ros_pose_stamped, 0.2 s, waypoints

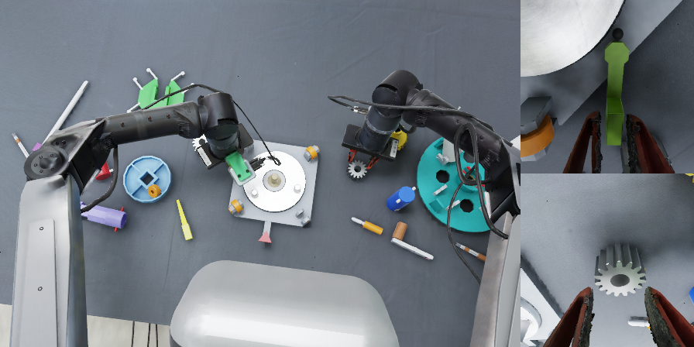R 469 -160 56, -25 6 -97, -22 -98 0, 33. L 460 129 35, 0 1 -100, -61 79 1, 16. Camera 159 23 1027, 26 3 -96, 10 -99 0
right_pose: {position: {x: 0.4691, y: -0.1596, z: 0.0561}, orientation: {x: -0.985, y: 0.109, z: 0.130, w: 0.015}}
right_gripper: {position: 0.0335}
left_pose: {position: {x: 0.4604, y: 0.1292, z: 0.0349}, orientation: {x: -0.324, y: 0.946, z: 0.004, w: 0.000}}
left_gripper: {position: 0.0162}

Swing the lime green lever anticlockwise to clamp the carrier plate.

right_pose: {position: {x: 0.4683, y: -0.1598, z: 0.0565}, orientation: {x: -0.985, y: 0.112, z: 0.129, w: 0.013}}
right_gripper: {position: 0.0347}
left_pose: {position: {x: 0.4560, y: 0.1337, z: 0.0348}, orientation: {x: -0.397, y: 0.918, z: 0.004, w: -0.001}}
left_gripper: {position: 0.0170}
